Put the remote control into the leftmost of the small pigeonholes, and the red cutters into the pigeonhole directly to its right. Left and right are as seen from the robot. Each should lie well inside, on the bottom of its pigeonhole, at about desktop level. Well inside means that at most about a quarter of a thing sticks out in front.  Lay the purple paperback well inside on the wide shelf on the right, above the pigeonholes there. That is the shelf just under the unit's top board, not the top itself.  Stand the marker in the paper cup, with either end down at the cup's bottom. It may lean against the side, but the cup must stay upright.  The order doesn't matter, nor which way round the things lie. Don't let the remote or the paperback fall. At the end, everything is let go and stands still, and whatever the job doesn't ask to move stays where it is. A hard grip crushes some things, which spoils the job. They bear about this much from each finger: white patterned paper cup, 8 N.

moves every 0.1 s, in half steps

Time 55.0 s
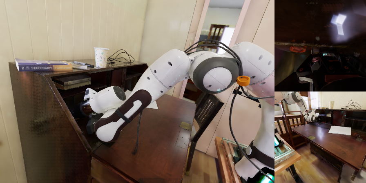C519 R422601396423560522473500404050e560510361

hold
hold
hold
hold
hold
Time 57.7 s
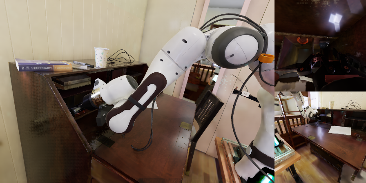C519 R433586391423560521472499404047e566491358

R595368524498504483488
R593368532499504479500
R588368535499504479500
R580370543498504481500
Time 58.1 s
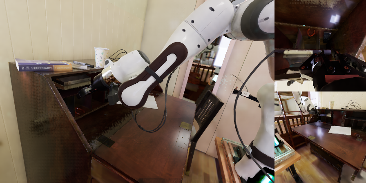C519 R445563396427565523469499405035e581470358

R571372547498504483500
R554376560497502485500
R539378571499502487500
R521384587500502490500
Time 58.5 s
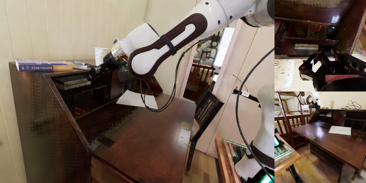C519 R453543405432569524466498406035e594458359

R504388597502502492500
R484392605503502495500
R468396610503502497500
R457428588
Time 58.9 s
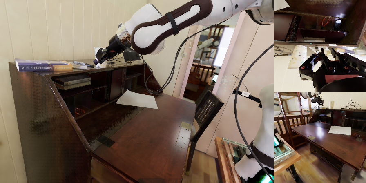C519 R455527420434570526463500407035e600455362

R450460562
R445488541
R444504528
R447508527
